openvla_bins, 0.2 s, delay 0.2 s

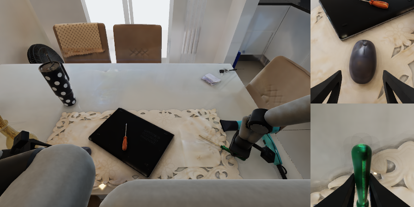R 339 211 658, 3 66 75, -56 63 -54, 18. L -404 191 589, 75 9 66, 48 63 -62, 56. Base. Camera 652, 0 -70 -72

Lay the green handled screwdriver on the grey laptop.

113 114 116 128 138 137 0 128 128 128 128 128 128 156 128 128 128
